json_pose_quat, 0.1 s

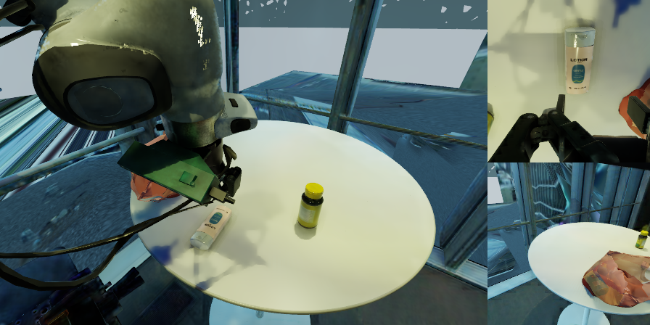R 451 -32 130, 22 22 -95, -28 95 16, 72. Camera 230 -322 420, 64 56 -53, 66 -75 0
{"arm": {"position": [0.451, -0.032, 0.130], "rotation": [0.124, -0.129, 0.979, 0.097], "gripper": 0.072}}

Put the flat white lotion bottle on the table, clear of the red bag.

{"arm": {"position": [0.437, -0.030, 0.138], "rotation": [0.108, -0.124, 0.981, 0.100]}}
